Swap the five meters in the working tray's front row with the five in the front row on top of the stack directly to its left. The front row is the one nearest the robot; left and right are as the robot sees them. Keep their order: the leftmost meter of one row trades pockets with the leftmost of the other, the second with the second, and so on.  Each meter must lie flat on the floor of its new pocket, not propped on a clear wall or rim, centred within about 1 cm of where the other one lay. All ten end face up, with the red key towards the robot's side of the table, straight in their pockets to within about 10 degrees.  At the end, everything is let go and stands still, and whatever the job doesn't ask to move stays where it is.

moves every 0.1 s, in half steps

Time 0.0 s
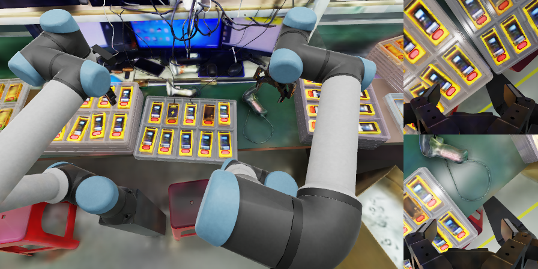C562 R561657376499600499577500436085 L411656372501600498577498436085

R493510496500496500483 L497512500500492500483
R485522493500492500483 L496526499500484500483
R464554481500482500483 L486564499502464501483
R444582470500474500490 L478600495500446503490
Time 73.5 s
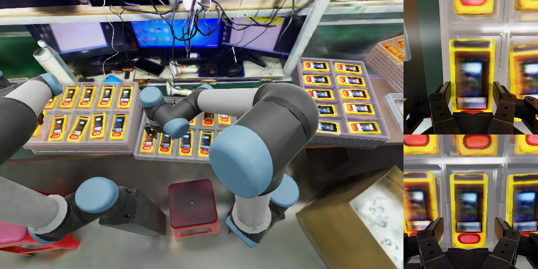C562 R457715362500600500600500493068 L315697372482598500598518500055

L499552502
L499542502
L500530500
L500520500
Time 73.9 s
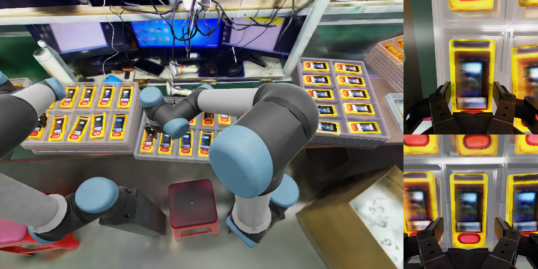C562 R457715362500600500600500493068 L315702372482598500598518501055

L500512500
L499508502
L500506503500500500514
L500502503500500500513
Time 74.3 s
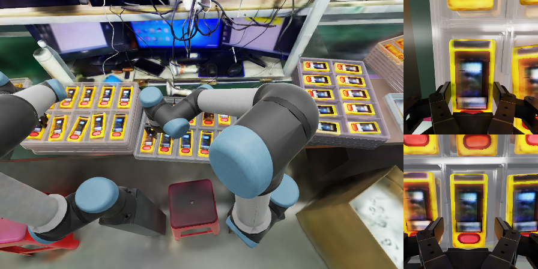C562 R457715362500600500600500493068 L315703372482598500598518501055

L502490501500500500513
L500478500500500500513
L500470500500500500510
L499462502
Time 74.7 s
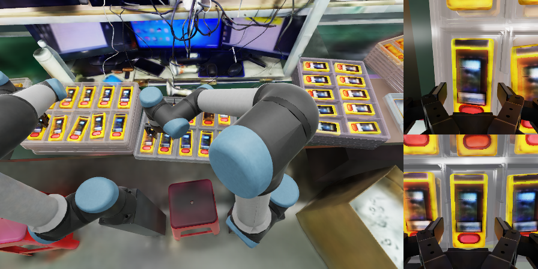C562 R457715362500600500600500493068 L315702371483598500598517500068

L506458502500498497500
L512456502502496494500
L544460503502492488500
L577462504502490481500
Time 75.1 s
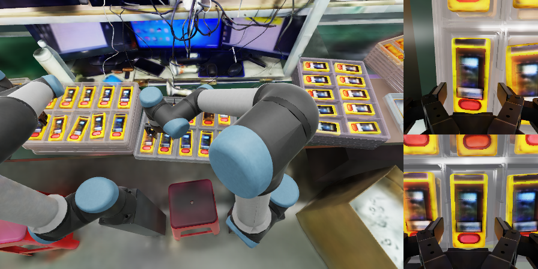C562 R457715362500600500600500493068 L317699371485599499599515502068

L606476503503488477500
L623486505503486474500
L610496502503486477500
L592500501501488480500
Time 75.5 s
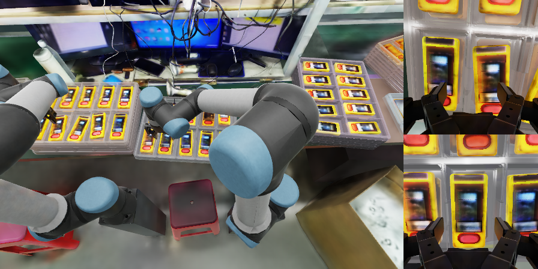C562 R457715362500600500600500493068 L330697372495600499600505507068

L562500499501492486500
L540498499500494490500
L521498499
L511496499
